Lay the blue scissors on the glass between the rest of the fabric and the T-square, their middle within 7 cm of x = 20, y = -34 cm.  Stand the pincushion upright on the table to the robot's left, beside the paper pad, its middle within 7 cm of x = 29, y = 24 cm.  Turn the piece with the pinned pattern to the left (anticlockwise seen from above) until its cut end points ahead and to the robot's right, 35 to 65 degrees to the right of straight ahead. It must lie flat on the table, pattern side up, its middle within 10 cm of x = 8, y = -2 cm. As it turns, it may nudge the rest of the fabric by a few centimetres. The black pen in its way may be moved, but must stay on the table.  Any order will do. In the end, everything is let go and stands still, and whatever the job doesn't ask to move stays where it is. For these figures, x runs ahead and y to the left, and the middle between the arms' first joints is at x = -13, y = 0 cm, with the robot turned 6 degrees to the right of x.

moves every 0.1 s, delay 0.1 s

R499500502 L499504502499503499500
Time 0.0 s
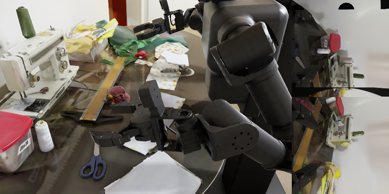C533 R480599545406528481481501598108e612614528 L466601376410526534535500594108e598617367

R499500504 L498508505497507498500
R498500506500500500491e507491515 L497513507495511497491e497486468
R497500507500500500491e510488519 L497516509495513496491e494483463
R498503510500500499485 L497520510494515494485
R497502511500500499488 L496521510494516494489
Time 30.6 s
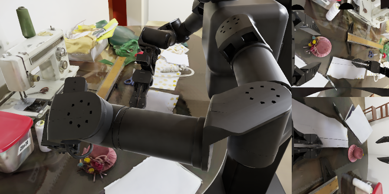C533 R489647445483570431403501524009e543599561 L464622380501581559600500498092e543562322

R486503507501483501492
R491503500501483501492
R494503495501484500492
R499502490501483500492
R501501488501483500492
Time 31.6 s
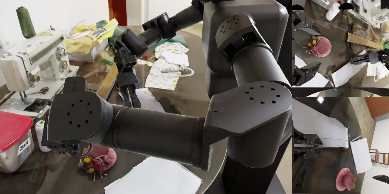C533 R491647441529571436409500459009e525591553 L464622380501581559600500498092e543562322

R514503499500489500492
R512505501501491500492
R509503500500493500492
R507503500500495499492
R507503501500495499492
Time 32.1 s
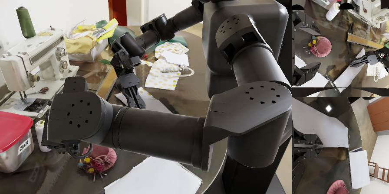C533 R497648441540571442418499443009e523592550 L464622380501581559600500498092e543562322

R507503501500495500492
R507503501501495500492
R508503501501495500492
R505503500500497500492
R502502501
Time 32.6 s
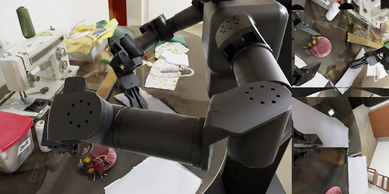C533 R500648441545571445423499436009e522592549 L464622380501581559600500498092e543562322

R501502501
R502502501
R502502501
R501502501
R501502501
R501502501
R501502501
R501502501501500499538
R501502501501500499538
R501502501501500500532
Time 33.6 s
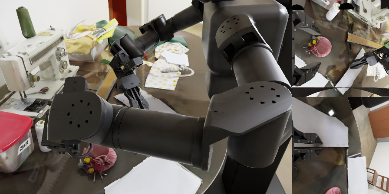C533 R501649441546570446424500435031e522592548 L464622380501581559600500498092e543562322

R500501500500500500515
R500500500500500500505
hold
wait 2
R498488502
R497476504
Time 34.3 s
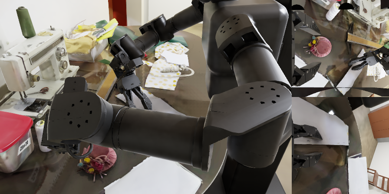C533 R501649442546571446424501435045e522592549 L464622380501581559600500498092e543562322

R489462510499500501506
R484455516499500502506
R477455523499501502510
R476456526499500502508
R478464522499501502508
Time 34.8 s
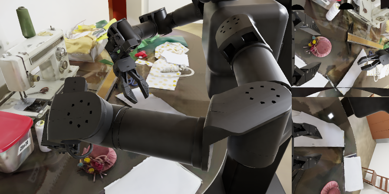C533 R496631450547570447424502435053e521585554 L464622380501581559600500498092e543562322

R482470517499501502506
R490483509
R494493502
R499497499
R499497499
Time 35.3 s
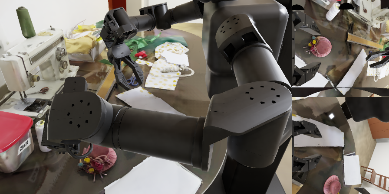C533 R490622456546571446424500436060e520580557 L464622380501581559600500498092e543562322

R499497499
R499497499
R499498499
hold
hold
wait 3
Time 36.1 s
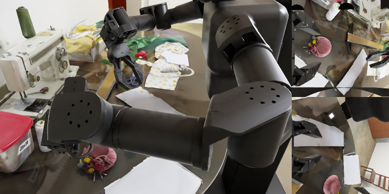C533 R490622456545571446424500436060e520580557 L464622380501581559600500498092e543562322

hold
hold
hold
hold
hold
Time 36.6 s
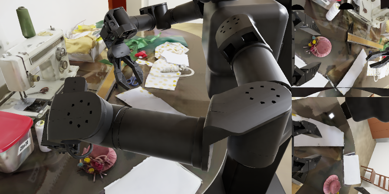C533 R490622456545571446424500436060e520580557 L464622380501581559600500498092e543562322

hold
hold
hold
hold
hold
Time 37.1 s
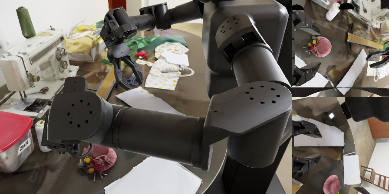C533 R490622456545571446424500436060e520580557 L464622380501581559600500498092e543562322

done
